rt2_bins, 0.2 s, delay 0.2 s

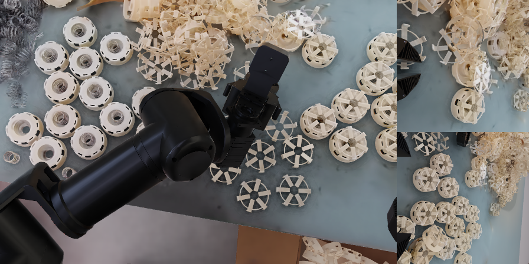R 363 -332 141, 77 23 -60, 26 -96 -3, 94. L 549 -80 18, 67 -21 -71, -30 -95 0, 15. Camera 258 1 745, 22 4 -97, 17 -98 0

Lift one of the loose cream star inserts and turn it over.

0 128 128 128 128 128 128 0 127 127 129 127 129 128 255
